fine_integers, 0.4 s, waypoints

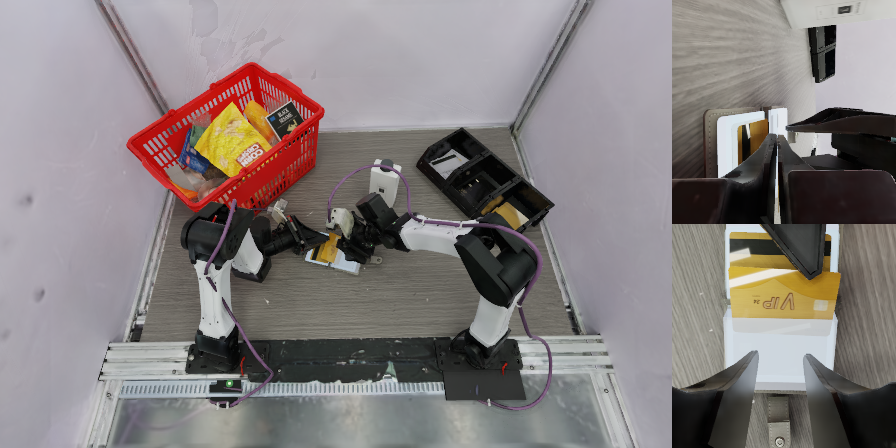R 278 -2 32, 18 65 -74, 97 -26 1, 40. L 323 73 31, 50 -84 -21, -6 -27 96, 0. Camera -171 10 952, 50 2 -86, -1 -100 -3
27754,-228,3193,-20450,-15732,-8020,4011,32254,7272,3110,17826,3091,5265,22

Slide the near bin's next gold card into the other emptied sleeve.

27298,-968,2328,-20831,-15836,-7572,4048,31628,6256,2795,18330,2896,5441,0
